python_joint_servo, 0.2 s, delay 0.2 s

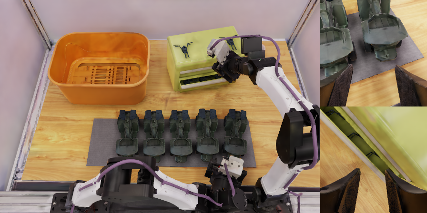R joints 9 98 80 -27 -22 -47, 452 -198 177, 59 46 -66, 79 -51 35, 37. L joints -93 126 76 17 -69 -32, 122 -190 74, 91 -35 -22, -36 -93 0, 64. Camera -183 21 969, 51 2 -86, 1 -100 -1
right.servo_j([0.157, 1.704, 1.398, -0.469, -0.385, -0.827])
right.gripper.move(0.037)
left.servo_j([-1.630, 2.205, 1.324, 0.301, -1.202, -0.552])
left.gripper.move(0.064)

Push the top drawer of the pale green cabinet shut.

right.servo_j([0.182, 1.817, 1.538, -0.804, -0.421, -1.239])
right.gripper.move(0.036)
left.servo_j([-1.629, 2.213, 1.326, 0.289, -1.203, -0.555])
left.gripper.move(0.065)
